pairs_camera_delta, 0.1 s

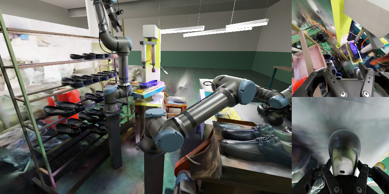R 957 142 1026, 18 64 74, -94 -11 32, 82. L -260 -656 1358, 37 74 56, 62 25 -74, 88. Camera 523, 0 -94 -33

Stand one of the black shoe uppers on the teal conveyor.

R: rotation rx=+0.0 ry=+0.1 rz=-0.1 grip=+5
